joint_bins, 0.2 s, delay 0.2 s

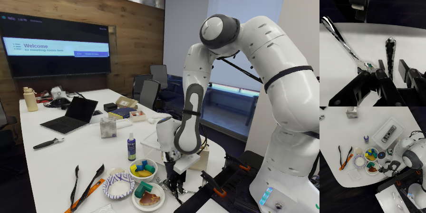R joints -5 44 16 -141 -32 161 38, 304 132 38, -33 -2 -94, -3 100 -1, 29. Camera -34 567 641, 71 -63 -33, -66 -75 3

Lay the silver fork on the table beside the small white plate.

129 128 127 128 129 129 127 87
